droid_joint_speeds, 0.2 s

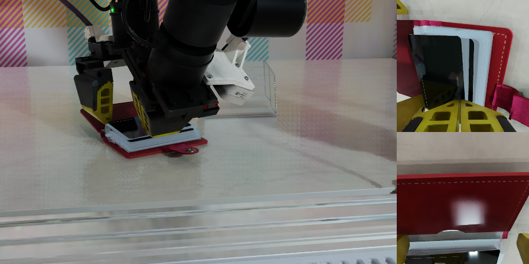R joints 52 135 111 -70 0 28, 269 41 27, -5 -5 -100, 42 -91 3, 92. L joints -71 112 67 -47 -36 -6, 199 33 28, 53 24 -81, -74 -34 -58, 0. Camera -373 65 197, 94 -14 -30, -14 -99 0

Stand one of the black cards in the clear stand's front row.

[0.02, -0.05, -0.07, 0.06, 0.00, 0.00, 0.00, 0.00, 0.00, -0.01, 0.00, 0.00, 0.00, 1.00]
